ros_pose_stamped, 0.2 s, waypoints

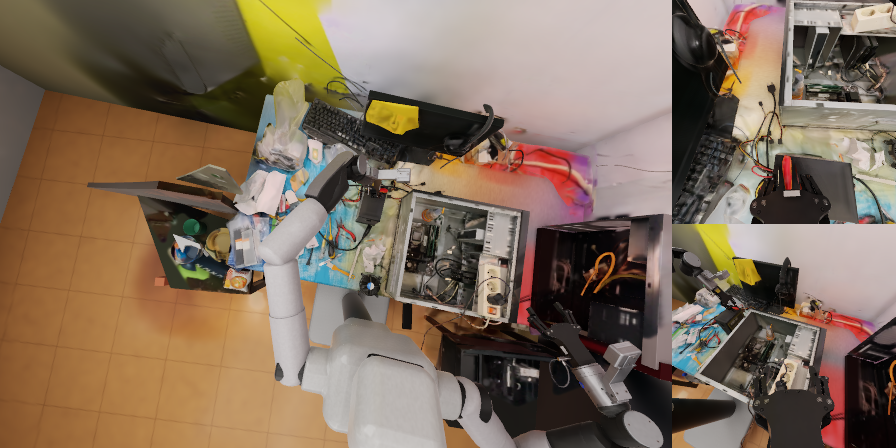R 255 -431 413, 76 30 -58, 36 -93 -1, 70. L 567 43 168, 4 -50 -87, -100 -9 1, 31. Camera 308 174 1111, 10 2 -100, 20 -98 0
right_pose: {position: {x: 0.2551, y: -0.4312, z: 0.4132}, orientation: {x: -0.874, y: -0.161, z: -0.451, w: 0.088}}
right_gripper: {position: 0.0704}
left_pose: {position: {x: 0.5666, y: 0.0429, z: 0.1681}, orientation: {x: 0.715, y: -0.650, z: 0.188, w: 0.176}}
left_gripper: {position: 0.0307}

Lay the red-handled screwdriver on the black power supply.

left_pose: {position: {x: 0.5626, y: 0.0529, z: 0.1978}, orientation: {x: 0.715, y: -0.650, z: 0.188, w: 0.175}}
left_gripper: {position: 0.0309}
